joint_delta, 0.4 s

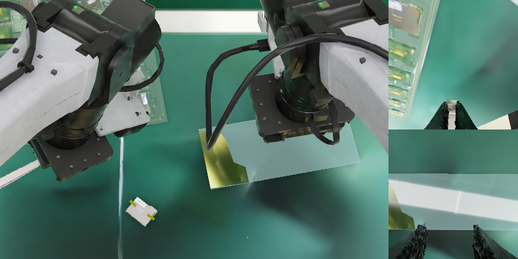R joints 18 95 65 -59 0 7, 272 -144 63, 0 0 -100, 16 -99 0, 41. L joints -31 101 69 -71 -13 27, 241 130 64, -6 31 -95, -87 -48 -10, 9. Camera -7 3 854, 33 -4 -94, -2 -100 4

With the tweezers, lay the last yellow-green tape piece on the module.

R500500500500500500501 L521555508450500523491
